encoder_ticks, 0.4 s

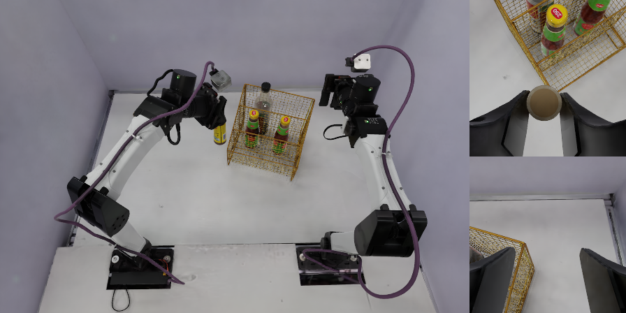R joints -3 78 77 -15 0 0, 437 -322 325, 96 -4 -28, -4 -100 1, 68. L joints -31 94 100 -42 18 11, 366 42 300, 51 -66 -55, -78 -63 3, 29. Camera -168 2 950, 51 -1 -86, -1 -100 0
2015,2938,2918,1880,2047,2045,68,1698,3118,3190,1574,2258,2173,29

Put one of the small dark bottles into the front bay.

2015,2938,2918,1880,2047,2045,68,1522,3222,3298,1590,1856,1929,0
